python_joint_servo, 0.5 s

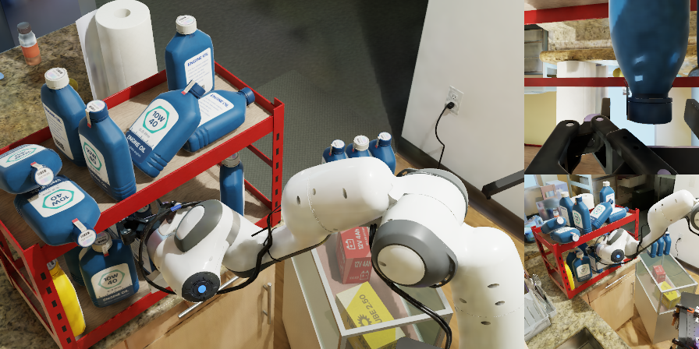R joints -31 26 26 -105 -118 139 125, 772 -191 223, 71 -62 -34, 66 75 0, 70. Camera 198 617 1315, 24 -65 -72, -94 -35 0
arm.servo_j([-0.541, 0.457, 0.449, -1.829, -2.068, 2.430, 2.188])
arm.gripper.move(0.070)

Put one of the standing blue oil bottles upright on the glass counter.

arm.servo_j([-0.545, 0.452, 0.436, -1.827, -2.070, 2.477, 2.174])
